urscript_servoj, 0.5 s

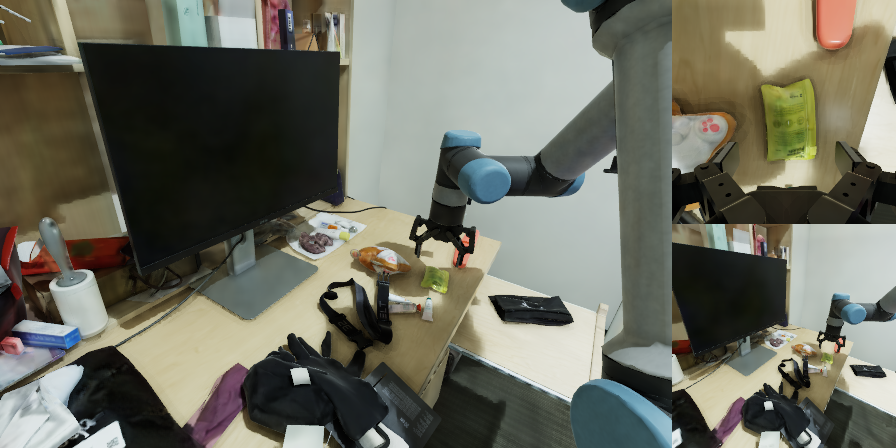R joints -233 -60 110 -140 -90 27, 449 -367 70, 1 0 -100, -98 -19 0, 85. Camera 258 378 523, 49 -75 -45, -83 -56 3
servoj([-4.0613, -1.0487, 1.9232, -2.4481, -1.5685, 0.4640])
rq_move(0)

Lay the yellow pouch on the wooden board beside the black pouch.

servoj([-4.0781, -0.9909, 1.9235, -2.5059, -1.5683, 0.3859])
